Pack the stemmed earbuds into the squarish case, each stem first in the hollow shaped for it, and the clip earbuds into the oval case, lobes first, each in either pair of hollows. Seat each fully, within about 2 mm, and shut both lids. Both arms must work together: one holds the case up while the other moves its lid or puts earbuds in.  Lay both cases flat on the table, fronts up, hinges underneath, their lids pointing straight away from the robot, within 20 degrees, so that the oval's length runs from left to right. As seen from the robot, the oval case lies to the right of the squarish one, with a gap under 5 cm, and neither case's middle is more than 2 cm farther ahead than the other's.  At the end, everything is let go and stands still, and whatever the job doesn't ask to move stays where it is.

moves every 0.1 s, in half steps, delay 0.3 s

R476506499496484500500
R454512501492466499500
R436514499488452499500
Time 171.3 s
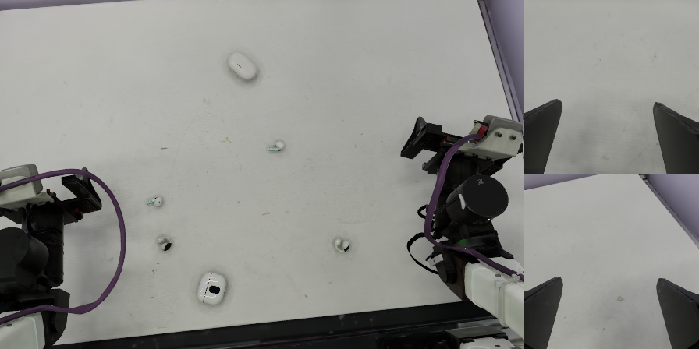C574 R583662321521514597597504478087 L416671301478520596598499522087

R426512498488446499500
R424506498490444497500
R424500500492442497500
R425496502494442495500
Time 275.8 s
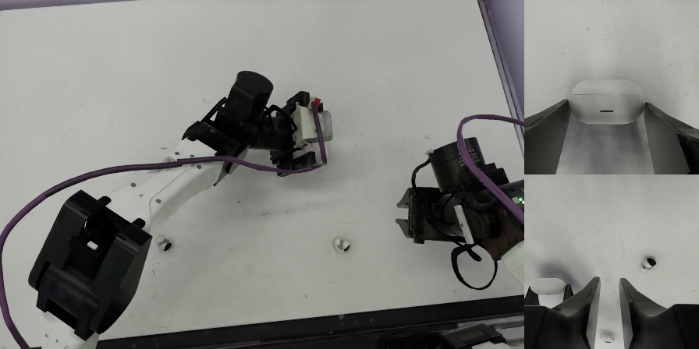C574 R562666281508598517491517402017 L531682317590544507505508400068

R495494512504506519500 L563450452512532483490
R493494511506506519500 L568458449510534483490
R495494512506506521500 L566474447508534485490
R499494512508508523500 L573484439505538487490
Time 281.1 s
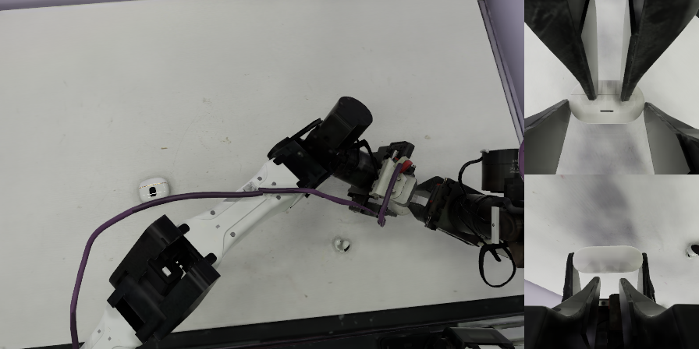C574 R566670289486595528458520411017 L567673291590527465459520411068

R514534485496494498500
R516534484496494498500
R516532482496494498500
R516532480496494498500 L500496500
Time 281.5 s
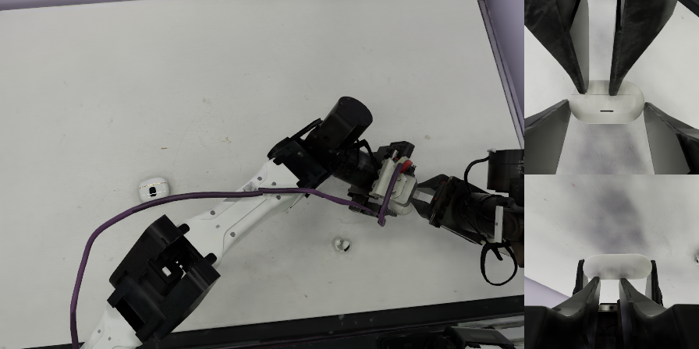C574 R569671290487595530456522413017 L567673291590527465459520411068

R516530478496494500500 L500494500
R514528479496496500500 L500492498
R508524481496496498500 L500492498
R500522484496494498500 L500492498
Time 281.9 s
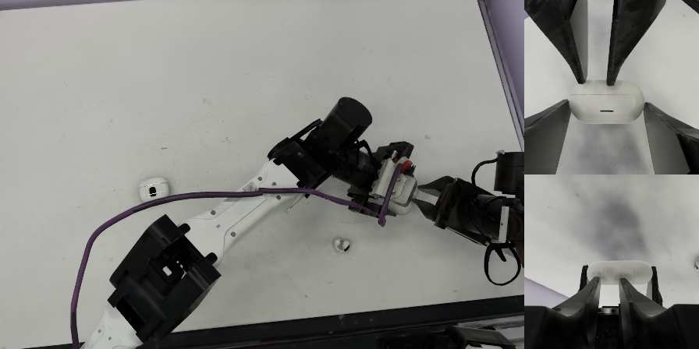C574 R571673290487594530456522413017 L566674291590528465459520411068

R497520486496494498500 L500492498
R497520486496494500500 L500492498
R499518486 L500492498
R499516488 L500494498
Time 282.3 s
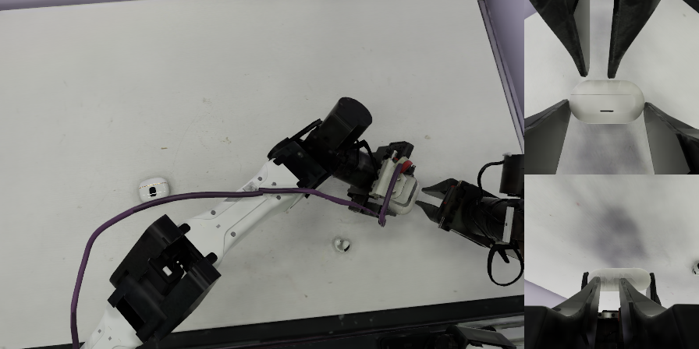C574 R573673289488595530456522413017 L566674291590528466459520411068

R499510492 L500492498
R500506496 L500492498
R500502498 L500492498
L500494498
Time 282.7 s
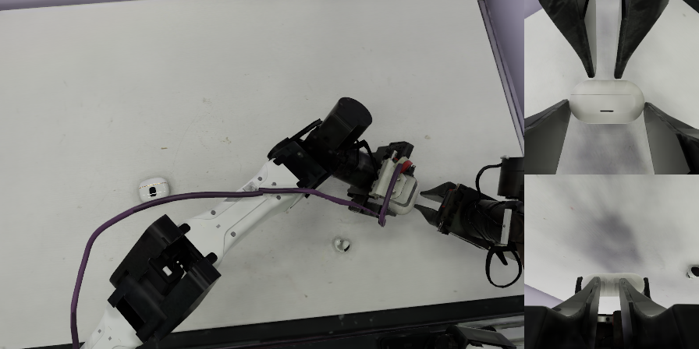C574 R573675288487595528458521412017 L566674291590528465459520411068

L500494500
L500494500
L500494500
L500494500
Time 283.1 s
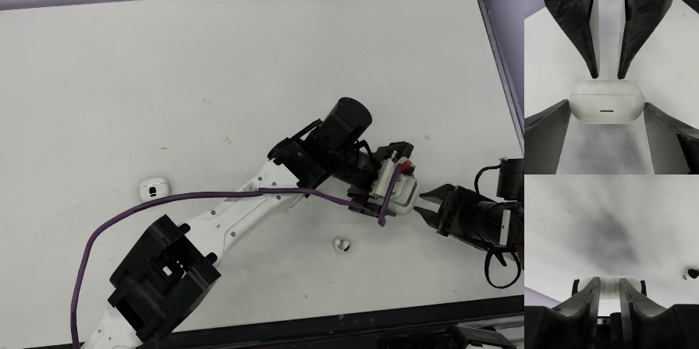C574 R573676287487595528459521411017 L566674291590528465459520411068

L500494500
L500494500
L500494500
L500494500
L500496500
L500496500
L500496500
L500496500
L500496500
L500496500
L500496500
R496482498 L500496500
R493462493
R478452498
R465444508
R462460516
R468480515
R485494512498506498500
R490498515500506496500
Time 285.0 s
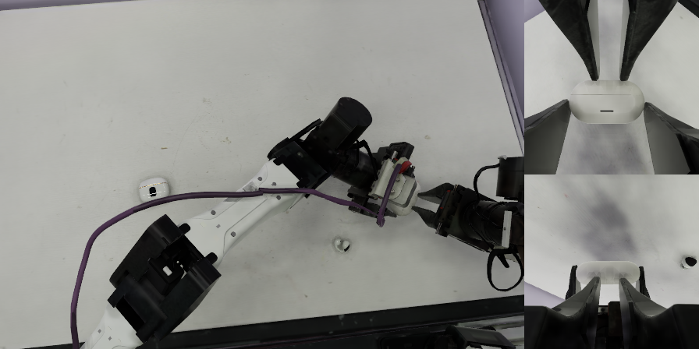C574 R570671287486595528460520411017 L567674291589527464458521411068

R496500516500506496500
R502502516502504496500
R508508515502504496500
R509508513502502496500
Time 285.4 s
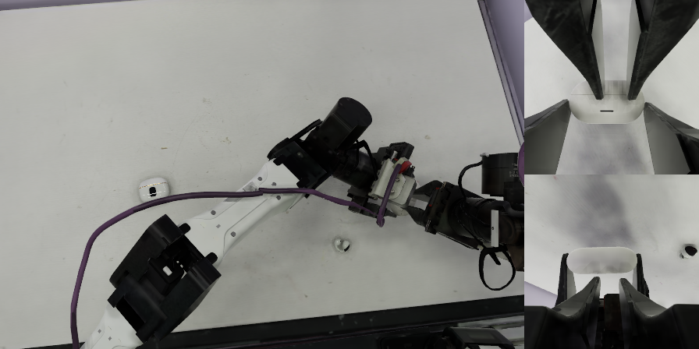C574 R566671287485595527459519411017 L567674290589527464458520411068

R507506509
R506506505 L500504502
R506506501 L500504502
R504506500 L500504502
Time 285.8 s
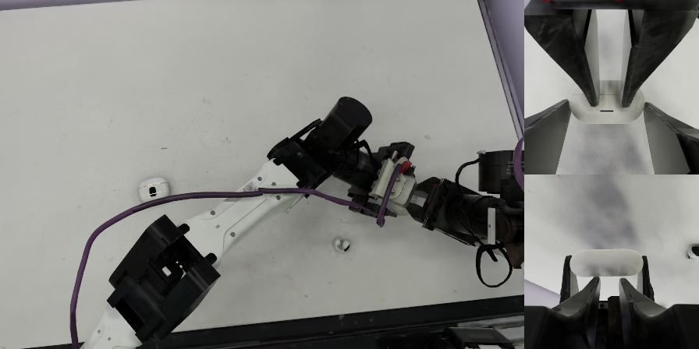C574 R565672289485595528459520411017 L567673291590527464458521411068

R504506498
R504504500
R504504500
R504502500
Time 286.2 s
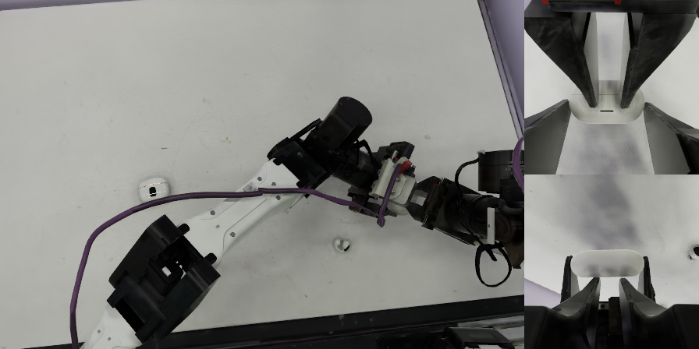C574 R566672289485595528459520411017 L567673291590527465459521411068

R504502500
hold
hold
hold
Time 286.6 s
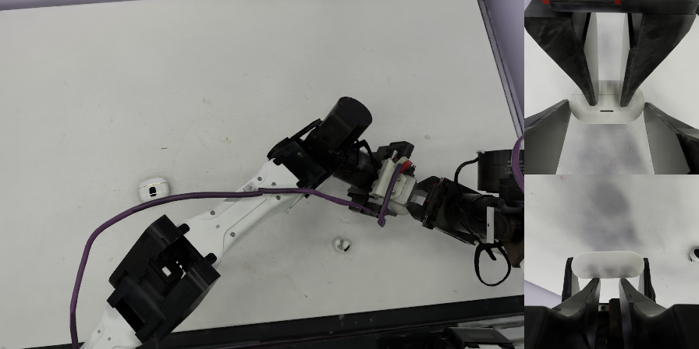C574 R566672289486595528459520411017 L566674291590527465459521411068

R504500498
R506500499
R508506499
R512510497
R519514496
R523520492
R525522489 L500496498
R525524489 L502492496
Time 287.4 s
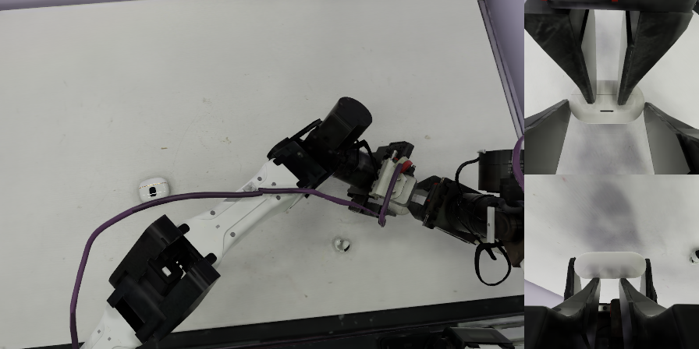C574 R566672290486595529459521411017 L566674291590528466460520411068

R521522490 L504488496501506494490
R509512495 L504490498502504496490
R506502499504494500500 L502494502
R508498499504494500500 L502496504
